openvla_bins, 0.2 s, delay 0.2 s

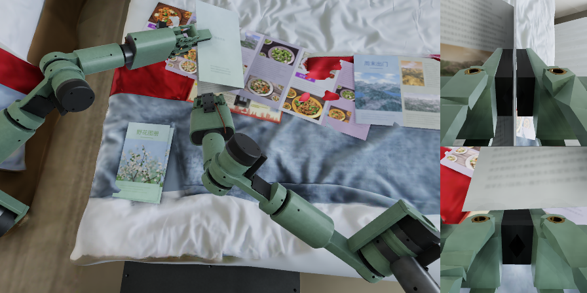R -32 -142 748, -8 -61 79, 99 -14 -1, 0. L -41 -269 672, 77 -37 51, 46 -22 -86, 2. Camera 734, -6 -28 -96

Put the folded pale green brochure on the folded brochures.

128 128 128 128 128 128 0 130 129 127 128 128 128 0
